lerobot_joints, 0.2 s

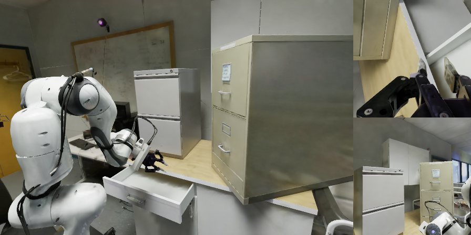R joints 41 -3 -24 -146 -85 133 29, 529 -3 122, 55 -58 -60, -56 28 -78, 36. Camera -175 -544 633, 81 53 -24, 53 -84 -5
{"j1.pos": 40.7, "j2.pos": -3.5, "j3.pos": -24.5, "j4.pos": -146.0, "j5.pos": -85.5, "j6.pos": 132.9, "j7.pos": 29.4, "grip.pos": 39}

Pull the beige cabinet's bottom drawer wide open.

{"j1.pos": 37.4, "j2.pos": -2.7, "j3.pos": -27.9, "j4.pos": -139.8, "j5.pos": -83.3, "j6.pos": 132.6, "j7.pos": 22.9, "grip.pos": 39}
